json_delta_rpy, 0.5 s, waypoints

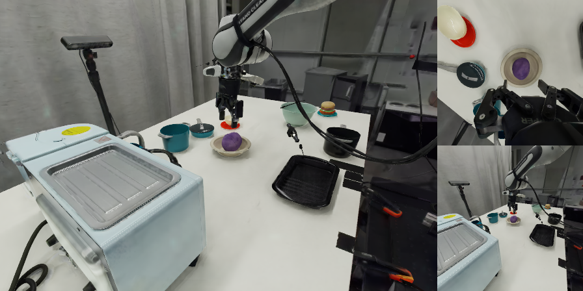R 684 -128 116, 3 2 -100, -88 47 -2, 83. Camera 294 533 427, 48 -74 -47, -84 -54 -2

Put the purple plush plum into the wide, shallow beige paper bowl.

{"arm": {"position": {"x": -12.7, "y": -3.6, "z": 36.5}, "rotation": {"roll": -1.3, "pitch": 1.8, "yaw": -0.5}}}
